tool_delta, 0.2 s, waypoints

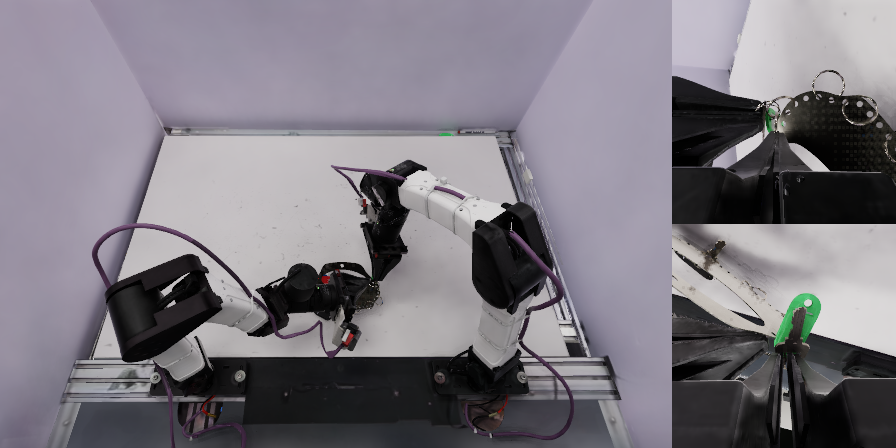R 96 743 318, -21 94 -29, 96 25 13, 3. L 70 755 296, 95 29 14, -21 90 -39, 1. Camera 854, 0 86 52, 100 0 0

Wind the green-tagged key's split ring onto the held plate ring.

R500500500500500500497 L498498500501499499499
